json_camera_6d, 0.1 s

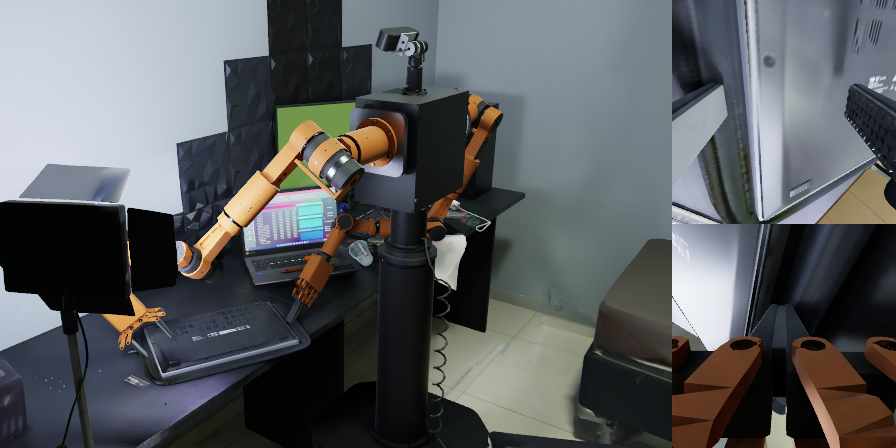R -127 269 1821, -47 84 -26, 46 48 74, 0. L -464 319 1664, 48 72 50, 76 -63 17, 73. Camera 897, 0 -94 -34
{"right": {"position": [-0.127, 0.269, 1.821], "rotation": [-0.752, -0.228, 0.618, 0.463, 0.485, 0.742], "gripper": 0.000}, "left": {"position": [-0.464, 0.319, 1.664], "rotation": [-0.441, -0.300, 0.846, 0.758, -0.629, 0.173], "gripper": 0.073}}

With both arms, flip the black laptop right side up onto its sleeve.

{"right": {"position": [-0.126, 0.272, 1.822], "rotation": [-0.755, -0.229, 0.614, 0.459, 0.484, 0.745], "gripper": 0.000}, "left": {"position": [-0.464, 0.322, 1.665], "rotation": [-0.438, -0.302, 0.847, 0.759, -0.630, 0.168], "gripper": 0.073}}
